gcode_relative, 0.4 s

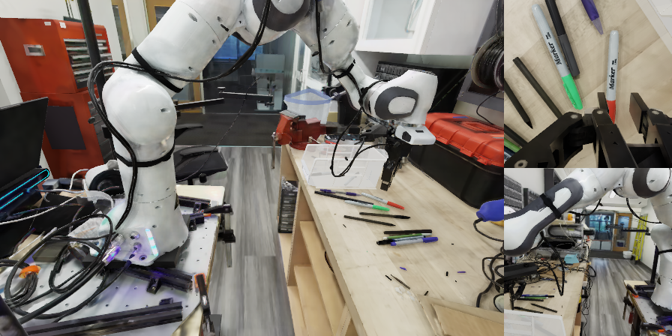R 675 190 68, -1 0 -100, 66 75 -1, 28. Camera 209 -485 469, 3 89 -45, 100 -2 2

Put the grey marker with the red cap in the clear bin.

G91 G1 X-0.7 Y-0.8 Z-22.7 A0.0 B0.0 C0.0 S27.4
